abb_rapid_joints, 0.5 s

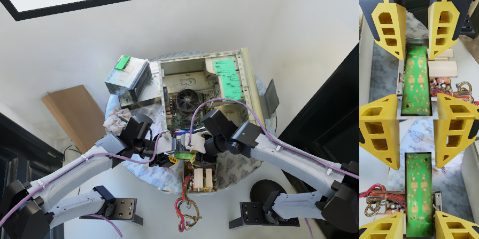R joints 50 79 62 -44 -23 -33, 163 -13 179, -1 60 -80, 100 0 -1, 26. L joints -38 64 41 -25 41 34, 162 49 182, 1 -83 -55, -100 -2 1, 33. Camera -100 18 861, 52 3 -85, 3 -100 -1
T_ROB_R: MoveAbsJ [50.2,78.9,62.4,-43.9,-22.7,-33.0], vmax, fine, tool0;
T_ROB_R: g_MoveTo 26.1;
T_ROB_L: MoveAbsJ [-37.9,63.6,41.4,-24.8,40.6,34.1], vmax, fine, tool0;
T_ROB_L: g_MoveTo 32.8;

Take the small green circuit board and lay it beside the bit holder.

T_ROB_R: g_MoveTo 21.1;
T_ROB_L: MoveAbsJ [-37.9,63.1,41.3,-24.4,40.6,33.7], vmax, fine, tool0;
T_ROB_L: g_MoveTo 20.7;
